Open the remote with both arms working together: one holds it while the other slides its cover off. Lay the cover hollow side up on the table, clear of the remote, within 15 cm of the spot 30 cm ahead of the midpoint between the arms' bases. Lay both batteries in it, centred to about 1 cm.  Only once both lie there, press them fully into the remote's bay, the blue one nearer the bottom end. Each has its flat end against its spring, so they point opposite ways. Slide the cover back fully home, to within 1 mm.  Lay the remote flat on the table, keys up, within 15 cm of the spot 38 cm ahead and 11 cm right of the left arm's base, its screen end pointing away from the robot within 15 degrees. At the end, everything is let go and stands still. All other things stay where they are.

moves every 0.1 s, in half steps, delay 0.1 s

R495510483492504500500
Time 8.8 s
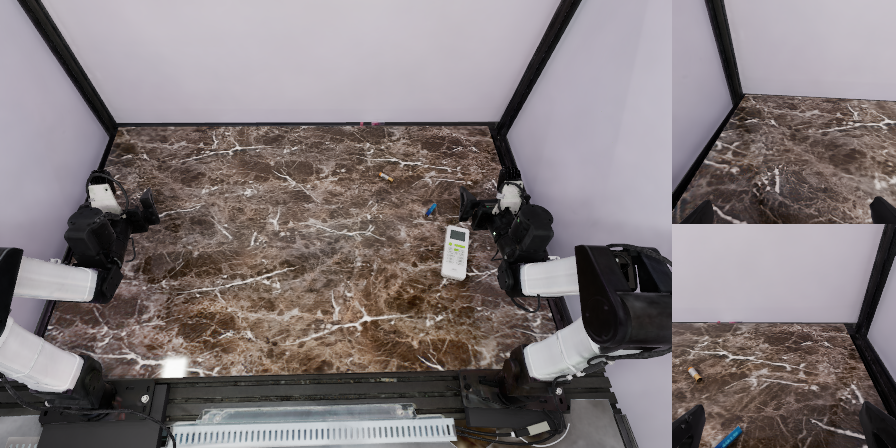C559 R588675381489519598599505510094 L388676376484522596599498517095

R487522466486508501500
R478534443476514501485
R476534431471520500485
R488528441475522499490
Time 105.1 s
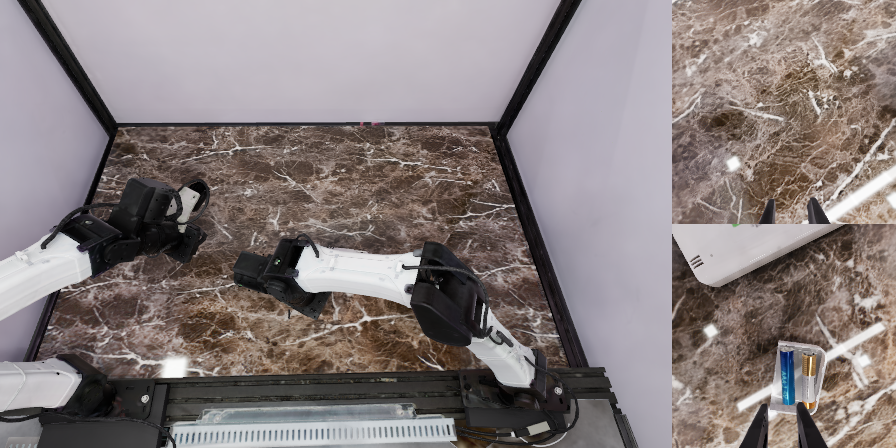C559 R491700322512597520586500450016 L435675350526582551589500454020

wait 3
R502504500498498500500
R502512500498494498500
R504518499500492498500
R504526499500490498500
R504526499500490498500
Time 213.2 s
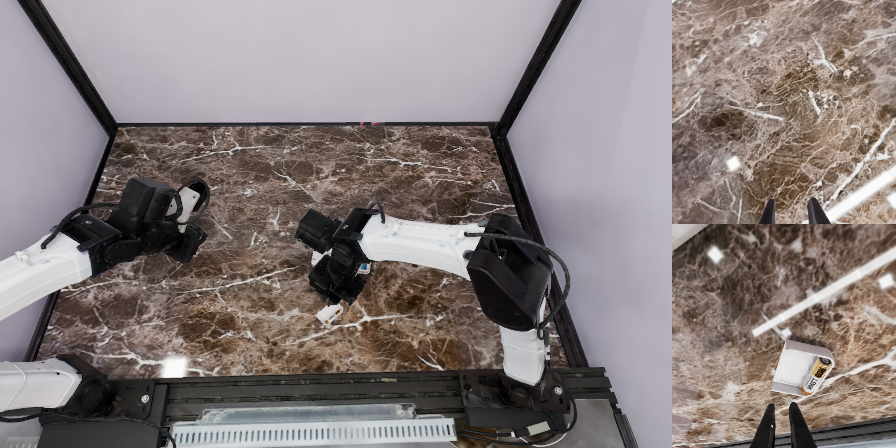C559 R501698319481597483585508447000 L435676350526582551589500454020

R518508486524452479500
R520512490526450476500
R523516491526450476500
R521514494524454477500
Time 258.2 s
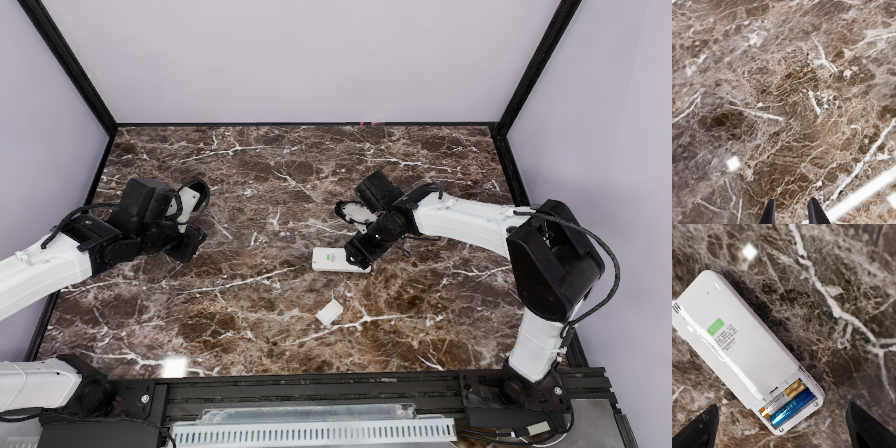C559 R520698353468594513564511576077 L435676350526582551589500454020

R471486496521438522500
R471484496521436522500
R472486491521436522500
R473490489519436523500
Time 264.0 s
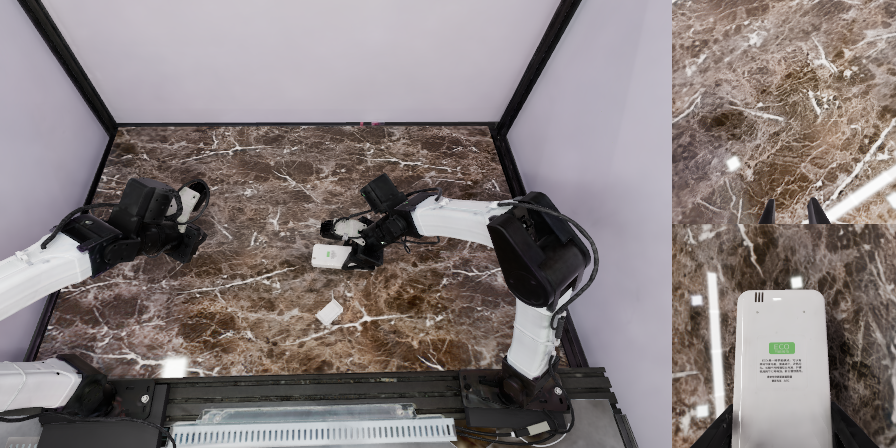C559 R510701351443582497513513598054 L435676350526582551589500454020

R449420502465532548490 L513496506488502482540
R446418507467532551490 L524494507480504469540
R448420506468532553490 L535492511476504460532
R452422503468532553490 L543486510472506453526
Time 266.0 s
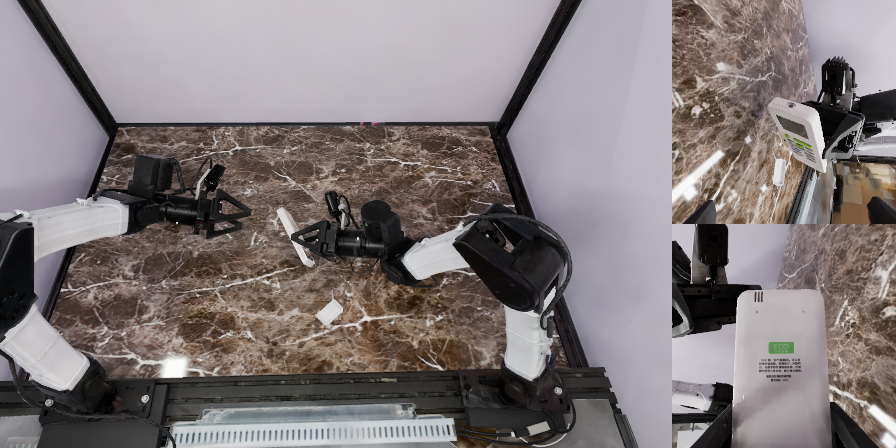C559 R482683349404521519525595518054 L457673360594533507533407485092

R487434507485524538490 L522474498480510461500
R491438508489522535490 L520472496485510464500
R491442506489522535490 L520476496485510466500
R490446500492516532490 L515484495486510472500
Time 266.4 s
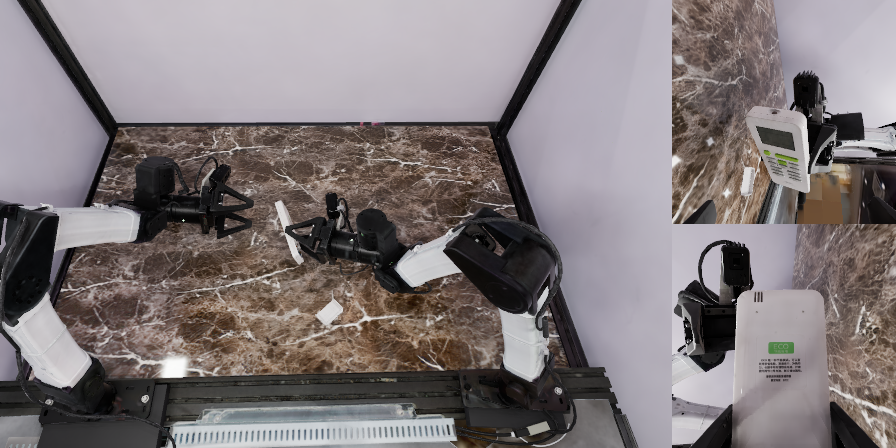C559 R480680350405515528517598505054 L459672362598517505518402495092

R489444498492516532490 L517482493488510472500
R490440500494516532490 L518480490489510474500
R490438500494516532490 L518482486489510474500
R494440499500512529490 L513484485492510481500
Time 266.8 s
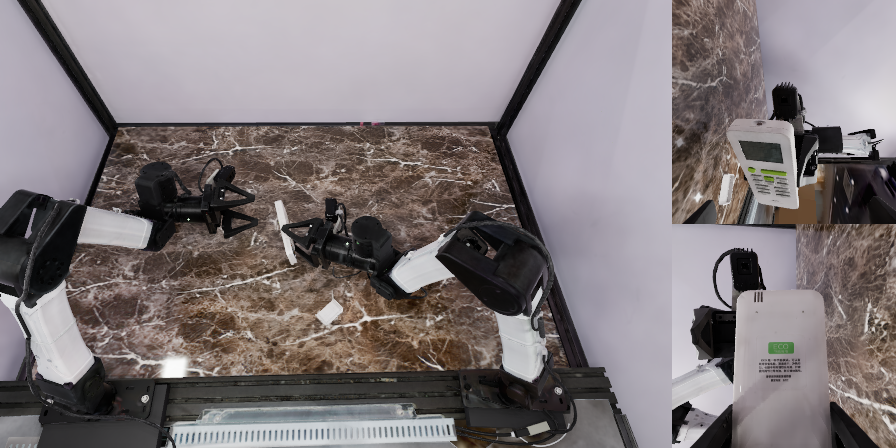C559 R477680350407512534511599496054 L462672363600506503506400502092

R496442503505508526490 L507484484498508488500
R501442504509506523490 L503486483501506494500
R500442502510504520490 L503492485502506498500
R500442500512502520490 L503498485
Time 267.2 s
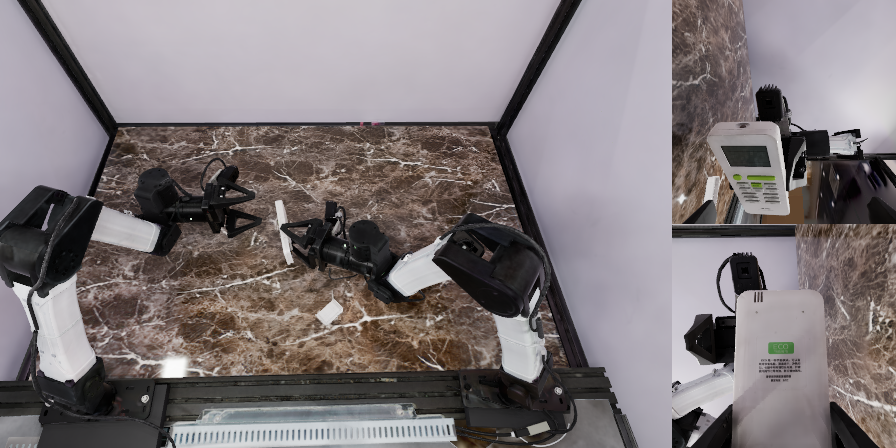C559 R477680350408511537509599492054 L462670363600501502501400502092

R500442498512500520490 L503502485
R499444496512500518490 L502502487
R499452496511500516490 L502500491
R499460496509500513490 L501500496
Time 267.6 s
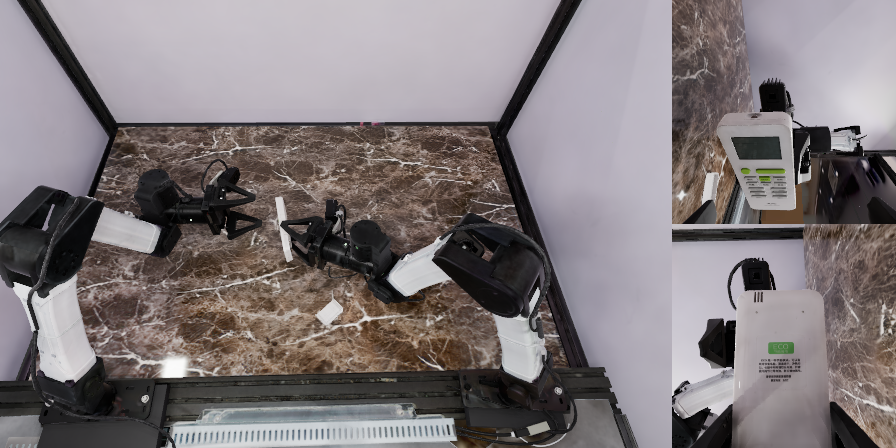C559 R477677350408506538505600494054 L463670362600501499501400503092

R499470496508500509490
R502480498505500505490
R502488500
R502494500
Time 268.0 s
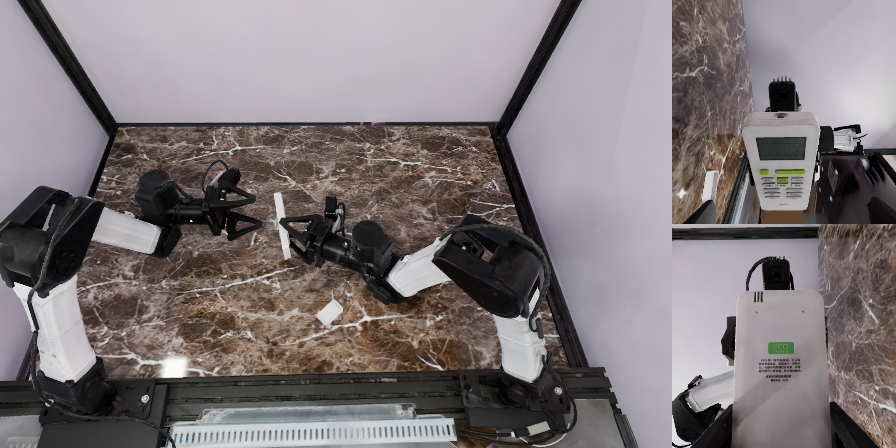C559 R476674350407501538500600497054 L463670361600501499501400503092

R502496500
hold
hold
hold
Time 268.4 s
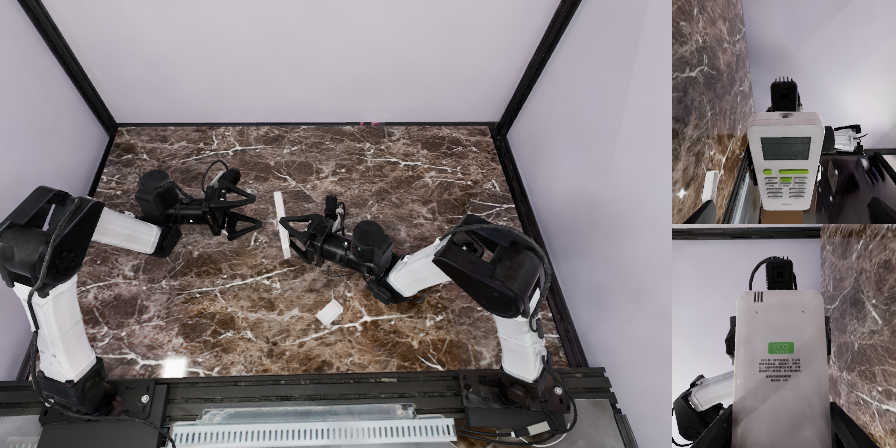C559 R476673350407501538500600498054 L463670361600501499501400503092

R502504500
R502508500
R502508500
R500506500
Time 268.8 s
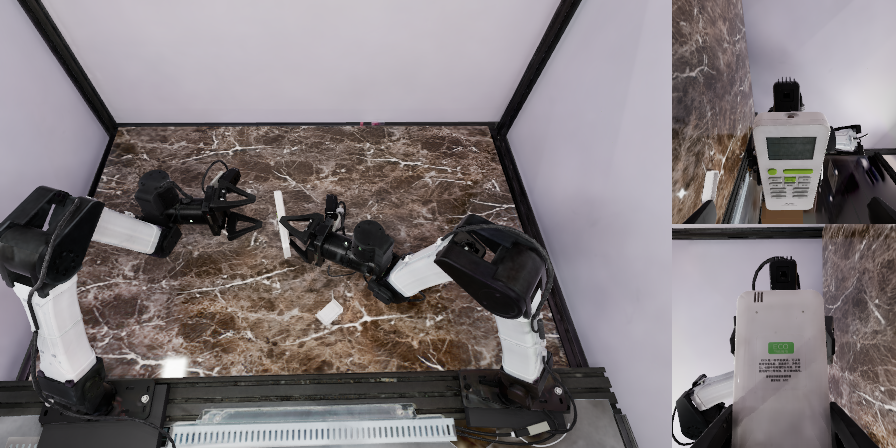C559 R477672350407501538500600498054 L463670361600501499501400503092

R500504500
R500504500
R500504500 L519498502
R500504500 L533498504502496500500
R500504502 L538498505
R500504500 L537498511
L530500518502494500500
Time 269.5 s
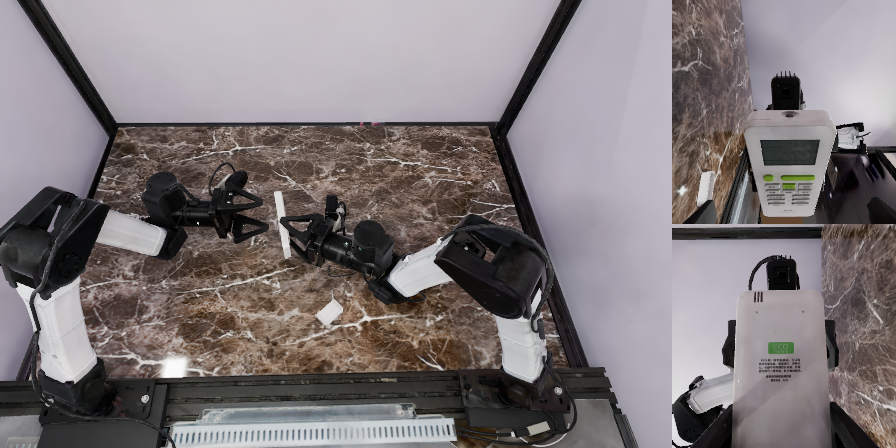C559 R477673350407501538500600498054 L468670359600501497501400503092

L529500523502494500500
L525500522502494500500
L523504522
L520510520498494502500
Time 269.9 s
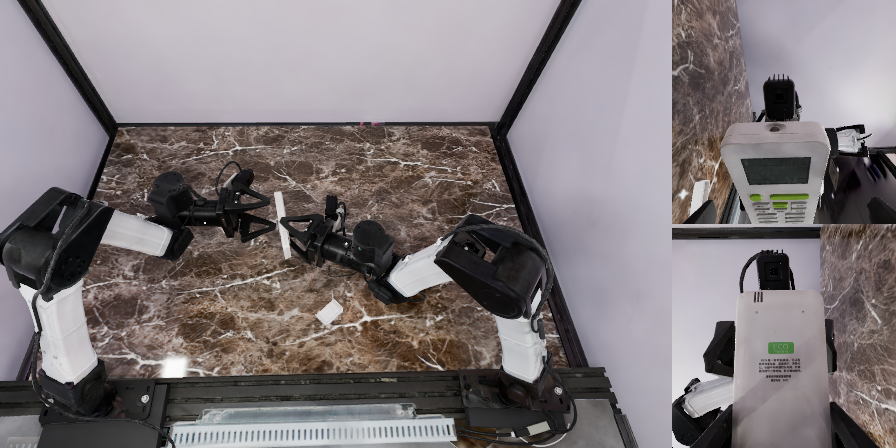C559 R477673350407501538501600498054 L471669359600500498500400501092

L523510522
L524512520
L520512520
L514512520
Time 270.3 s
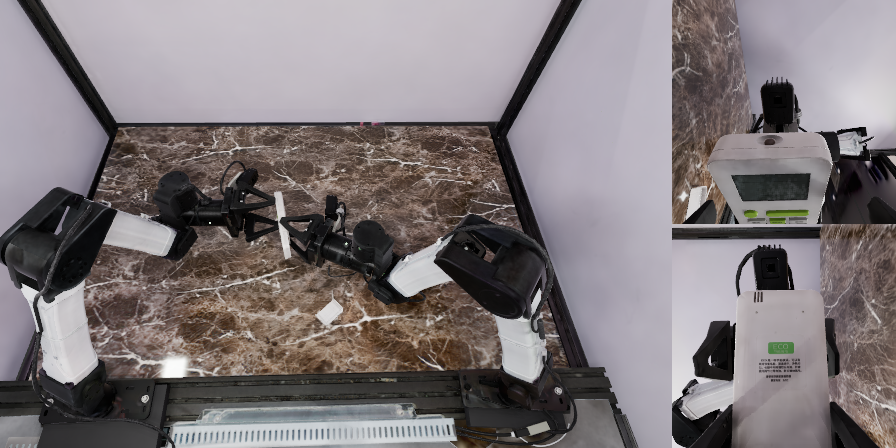C559 R477673350407501538501600498054 L474668359600500498500400501092

L508514521
L506512519
L506512519
L506512519
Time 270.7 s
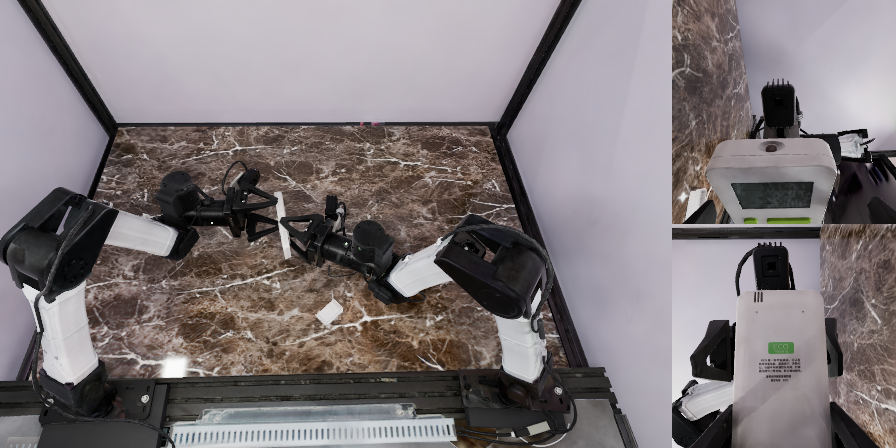C559 R477673350407501538501600498054 L474669360600501499501400501092

L505510515
L502508508
hold
L500500502500500500460
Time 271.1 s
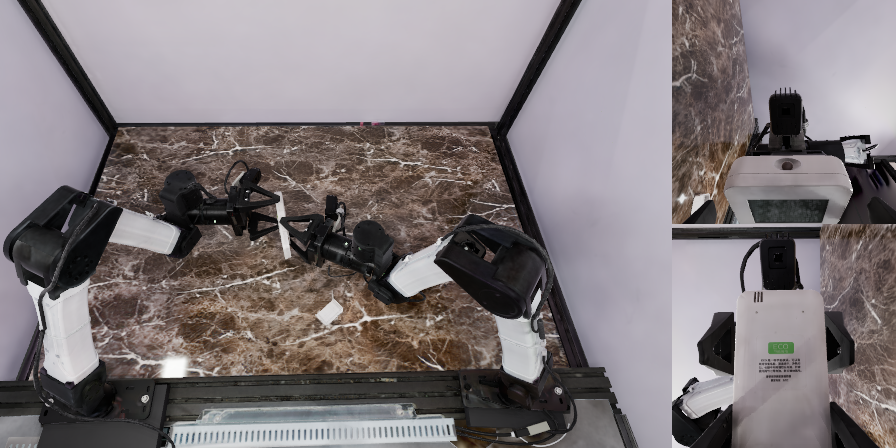C559 R477673350407501538501600498054 L475670362600501501501400502092

L500498500500500500460
L500498500500500500461
L500496500502502498484
L500496500502502498485
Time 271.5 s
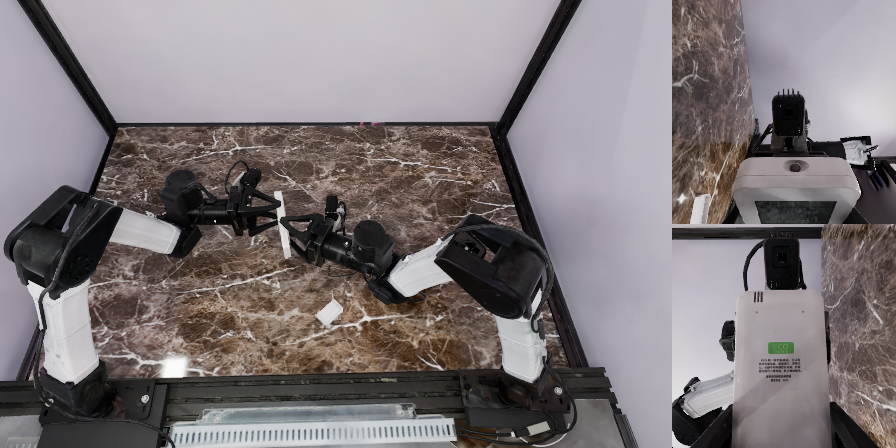C559 R477673350407501538500600498054 L475671362600502501502400503054

L500496500502500498485
hold
L500496498
hold
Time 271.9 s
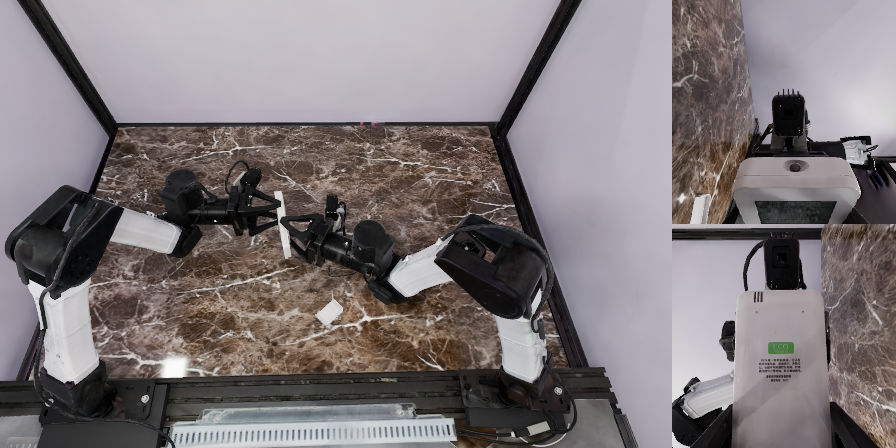C559 R477673350408501538500600498054 L475671362600502500502400502054

L500496498
L500496498
L500496498
hold
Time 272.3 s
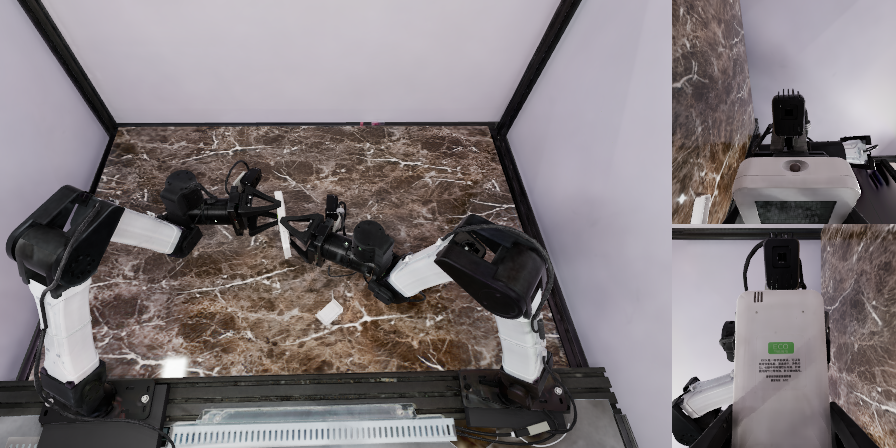C559 R477673350408501538501600498054 L475671362600501500501400502054

L500496498
hold
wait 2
L500496498
hold
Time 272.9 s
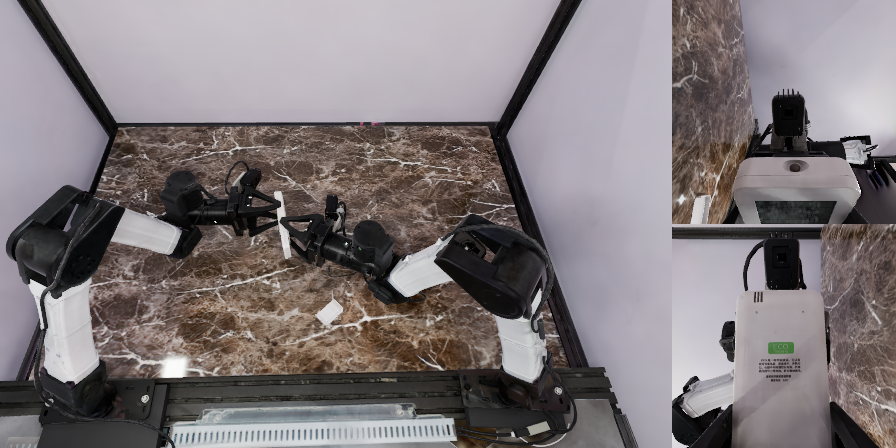C559 R477673350407501538501600498054 L475671362600501501501400502054

L500496500
hold
hold
R500500500498500500524
